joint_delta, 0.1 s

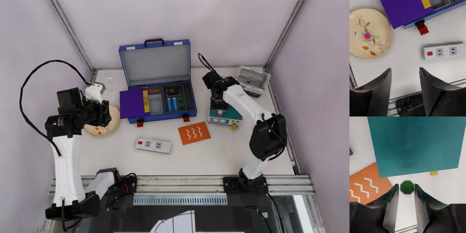R joints 25 99 86 -62 23 31, 332 -203 151, 39 -25 -89, -19 -96 18, 21. L joints 7 57 79 -70 15 17, 216 305 288, 68 -18 -71, -26 -97 -1, 40. Camera -179 -3 962, 50 3 -86, 0 -100 -3

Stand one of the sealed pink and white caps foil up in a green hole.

R558543554555600609479 L500500500500500500499
